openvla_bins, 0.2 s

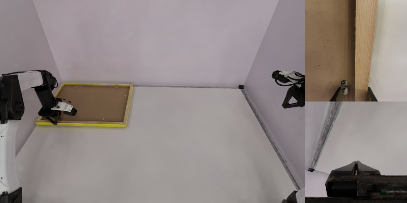R 473 12 656, -18 53 83, -87 30 -38, 0. L -467 89 902, -2 77 64, -2 64 -77, 32. Camera 688, 1 -76 -65

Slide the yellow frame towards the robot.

128 128 128 128 128 128 0 128 131 125 127 128 128 23
